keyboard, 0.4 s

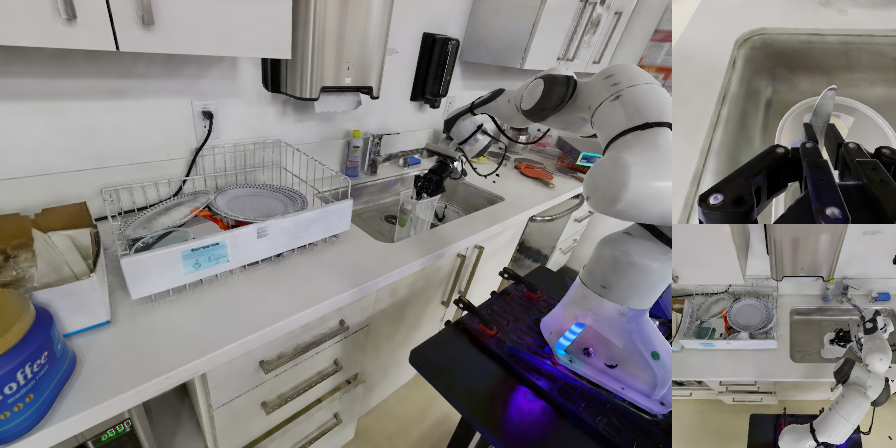R 329 471 1048, -64 55 -53, -62 3 78, 15. Camera 669, 4 50 87, 100 -9 0

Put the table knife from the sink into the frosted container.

> x15
